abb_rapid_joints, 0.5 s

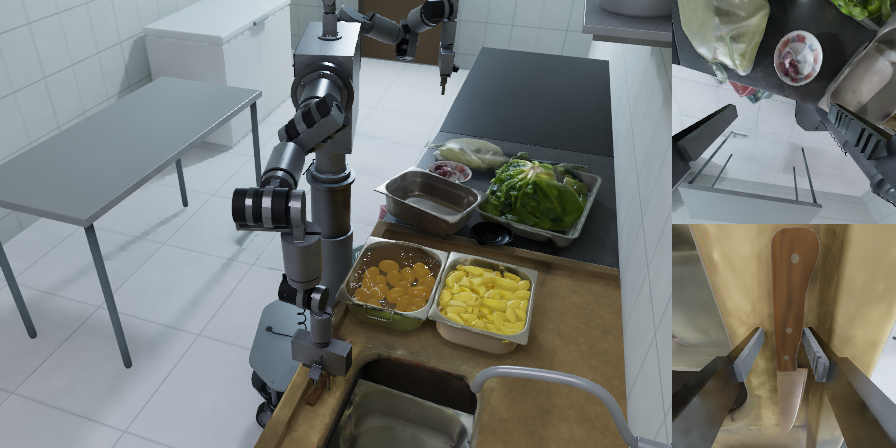R joints 129 0 -38 94 19 -4 -1, 72 -708 22, 0 0 -100, -95 30 0, 34. L joints -148 -54 140 -112 -72 116 -63, 399 436 389, 0 0 -100, 0 -100 0, 78. Torso joints 189. Base. Camera 209 -1727 1222, -8 82 -56, 100 10 0
T_ROB_R: MoveAbsJ [129.3,0.1,-37.9,94.1,19.0,-4.1,-1.4], vmax, fine, tool0;
T_ROB_R: g_MoveTo 34.2;
T_ROB_L: MoveAbsJ [-147.6,-53.9,139.7,-112.4,-71.7,116.5,-63.0], vmax, fine, tool0;
T_ROB_L: g_MoveTo 77.6;
Set_torso [188.5];
Set_base [0.0,0.0,0.0];

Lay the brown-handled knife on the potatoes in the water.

T_ROB_R: MoveAbsJ [128.4,-0.4,-37.5,93.3,15.3,-3.6,2.5], vmax, fine, tool0;
T_ROB_R: g_MoveTo 32.7;
